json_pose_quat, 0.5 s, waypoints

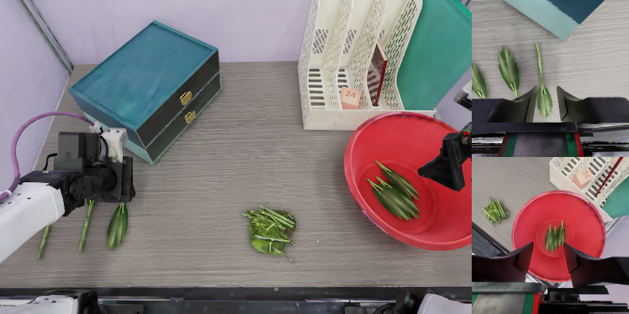R 275 -364 215, 56 48 -68, 64 -77 -2, 71. L 280 290 53, 52 -6 -85, -8 -100 2, 41. Camera -7 4 707, 50 2 -86, 1 -100 -2
{"right": {"position": [0.275, -0.364, 0.215], "rotation": [0.144, -0.862, -0.308, -0.376], "gripper": 0.071}, "left": {"position": [0.280, 0.290, 0.053], "rotation": [0.022, 0.962, -0.034, 0.269], "gripper": 0.041}}

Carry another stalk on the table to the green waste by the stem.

{"right": {"gripper": 0.072}, "left": {"position": [0.289, 0.303, 0.061], "rotation": [0.000, 0.957, -0.002, 0.292], "gripper": 0.040}}
